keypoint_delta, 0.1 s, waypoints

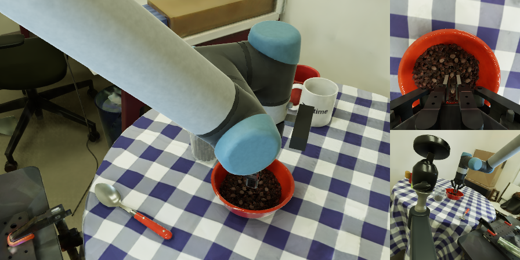R 113 546 507, -1 100 -1, -34 -1 -94, 9. Camera 617, 0 65 76, 100 0 0

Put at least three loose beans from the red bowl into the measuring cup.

R502495500499500493505500510
